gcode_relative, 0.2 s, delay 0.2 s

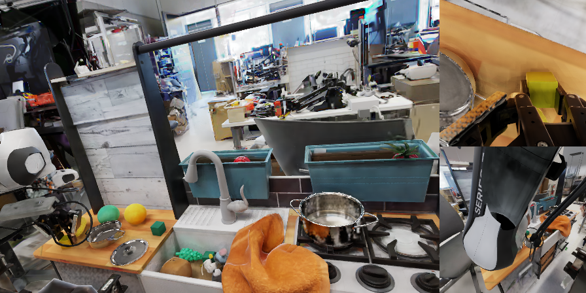R 560 336 18, 1 0 -100, -40 92 0, 29. Camera 188 -399 428, 85 42 -31, 38 -91 -18

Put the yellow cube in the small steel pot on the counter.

G91 G1 X0.5 Y0.1 Z3.0 A0.0 B0.0 C0.0 S0.0
